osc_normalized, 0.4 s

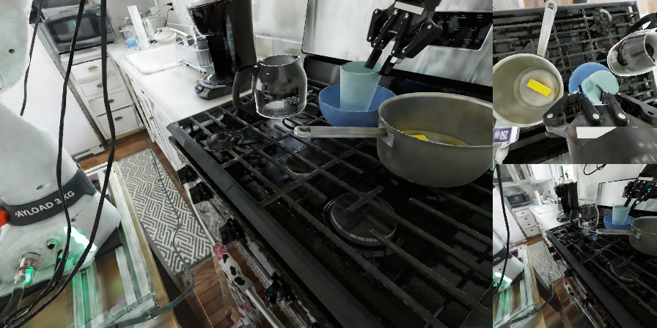R 638 -174 178, -33 19 -92, 22 97 13, 37. Camera 152 -463 356, 36 70 -61, 83 -54 -13

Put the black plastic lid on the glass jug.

[-0.275, 0.143, 0.032, -0.096, -0.076, -0.199, 0.16]
